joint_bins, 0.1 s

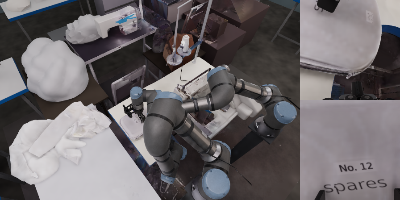R joints -37 -156 -42 -72 90 -32, 623 302 78, -1 0 -100, 100 -9 -1, 87. L joints -59 -136 -148 38 52 12, 486 247 61, 59 -37 -72, 2 -88 47, 3. Camera 66 626 1201, 46 -35 -81, -62 -79 -1

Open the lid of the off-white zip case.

128 131 123 130 128 132 188 129 131 128 124 128 134 6
